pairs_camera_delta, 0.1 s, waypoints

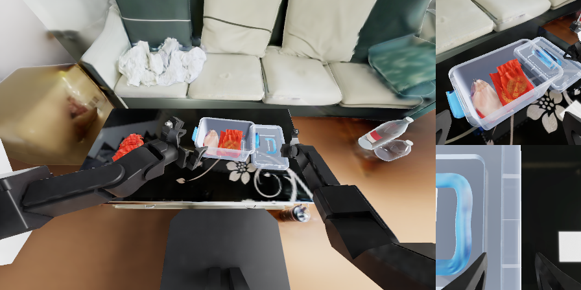R 367 30 746, 5 1 100, 100 5 -5, 44. L -79 -15 456, 57 -35 74, 76 55 -33, 98. Base. Camera 696, -1 -50 -86

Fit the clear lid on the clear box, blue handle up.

R: position x=+1 y=+2 z=+3 rotation rx=+0.4 ry=-0.3 rz=+0.5 grip=+1 | L: position x=+0 y=+0 z=+0 rotation rx=-0.1 ry=+0.0 rz=+0.0 grip=+2
